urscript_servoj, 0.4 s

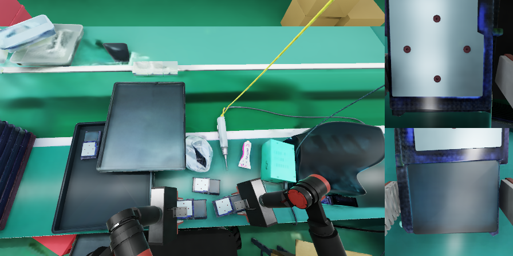R joints 136 -84 -111 -65 35 104 -80, 404 -179 50, -5 25 -97, 98 20 0, 65. L joints -114 -104 137 -91 -23 101 33, 392 51 119, 0 -35 -94, -100 0 0, 65. Camera 424 23 763, 40 -4 -91, -4 -100 3
servoj([2.3657, -1.4727, -1.9370, -1.1272, 0.6078, 1.8236, -1.3957]) # right
rq_move(19) # right
servoj([-1.9976, -1.8071, 2.3913, -1.5924, -0.3953, 1.7556, 0.5845]) # left
rq_move(20) # left

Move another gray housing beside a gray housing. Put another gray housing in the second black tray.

servoj([2.3384, -1.6980, -1.9995, -1.0780, 0.4561, 1.7124, -1.0984]) # right
rq_move(169) # right
servoj([-2.0160, -1.6201, 2.2180, -1.8448, -0.5447, 1.9502, 0.6441]) # left
rq_move(169) # left
